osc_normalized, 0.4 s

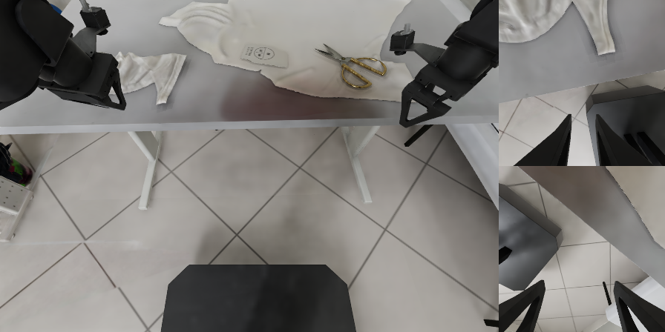R 505 -282 70, 0 -1 -100, 64 -77 0, 72. L 514 270 83, 26 -4 -97, -19 -98 -1, 26. Base. Camera 218 24 372, 50 0 -87, 0 -100 0

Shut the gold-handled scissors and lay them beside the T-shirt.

[0.000, 0.000, 0.000, 0.000, 0.000, 0.000, -0.43, 0.000, 0.000, 0.000, 0.000, 0.000, 0.000, 0.49, 0.121, 0.011, 0.000]
